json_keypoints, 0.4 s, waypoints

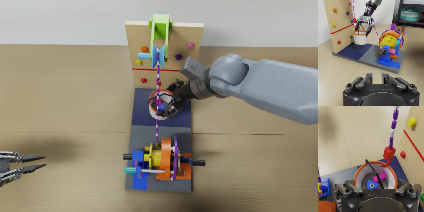R 556 -5 124, 15 56 -81, 95 -32 -5, 92. L 343 331 178, 30 -84 -46, -94 -35 3, 21. Camera 152 1 913, 45 0 -90, 0 -100 0
{"right": {"points": [538.2, -72.3, 221.1, 503.0, 13.4, 126.4, 609.2, -22.9, 120.7]}, "left": {"points": [307.7, 431.6, 232.9, 324.0, 323.9, 178.5, 362.5, 338.1, 177.4]}}

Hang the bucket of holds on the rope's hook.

{"right": {"points": [539.0, -60.7, 220.1, 523.2, 18.5, 124.4, 590.7, -4.7, 120.8]}, "left": {"points": [307.7, 431.8, 232.9, 324.4, 324.4, 178.2, 361.7, 338.1, 177.2]}}
